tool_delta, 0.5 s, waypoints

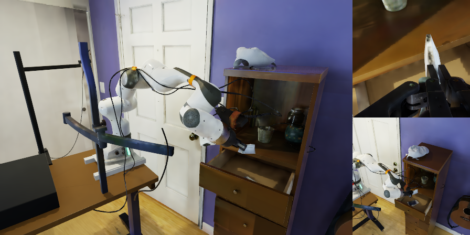R 290 397 804, 70 54 46, 51 7 -86, 8. Camera 77, 0 31 95, 100 0 0

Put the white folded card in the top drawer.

R444504535477484513492
